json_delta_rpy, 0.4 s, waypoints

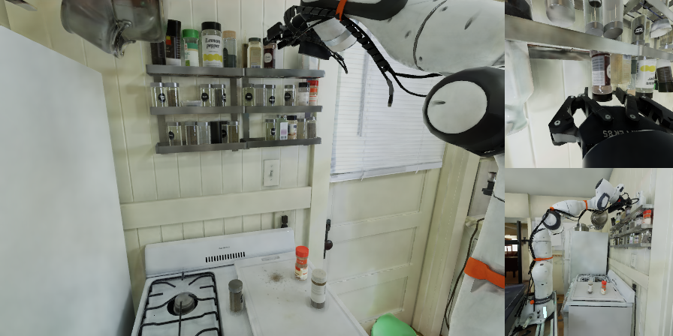R 677 -127 863, 98 6 -21, -6 100 2, 66. Camera -3 498 638, 77 -60 -23, -62 -79 0

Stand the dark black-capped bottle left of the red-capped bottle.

{"arm": {"position": {"x": 15.7, "y": 1.1, "z": 7.8}, "rotation": {"roll": -1.5, "pitch": -1.2, "yaw": 0.1}, "grip": 0.77}}
